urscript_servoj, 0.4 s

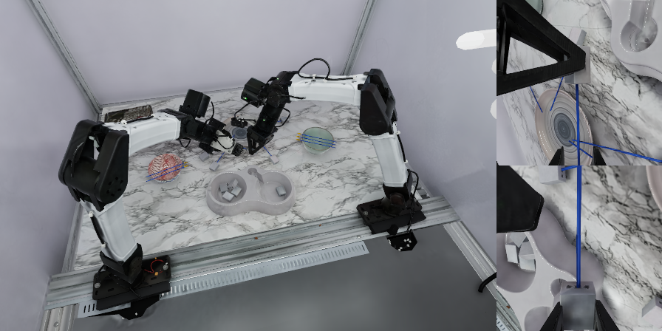R joints 46 124 107 -62 -22 7, 278 -21 104, -14 39 -91, 63 -68 -39, 23. L joints -39 105 73 -21 26 99, 314 51 124, 15 -68 -72, -49 58 -65, 22. Camera -263 151 768, 58 -16 -80, -27 -96 0
servoj([0.8055, 2.1659, 1.8684, -1.0773, -0.3870, 0.1298]) # right
rq_move(193) # right
servoj([-0.6727, 1.8267, 1.2741, -0.3733, 0.4553, 1.7248]) # left
rq_move(196) # left

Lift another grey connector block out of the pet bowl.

servoj([0.6875, 2.1547, 1.8174, -1.0989, -0.3171, -0.1898]) # right
rq_move(229) # right
servoj([-0.8148, 1.8604, 1.3809, -0.5708, 0.3290, 1.7759]) # left
rq_move(131) # left
